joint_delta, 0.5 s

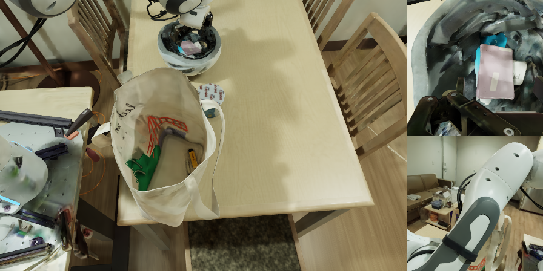R joints 27 44 17 -98 6 141 96, 470 484 116, -17 20 -97, 86 51 -4, 84. Camera 479 -295 852, 2 47 -88, 100 -6 -1

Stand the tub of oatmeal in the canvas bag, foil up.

R397417532482500404324504
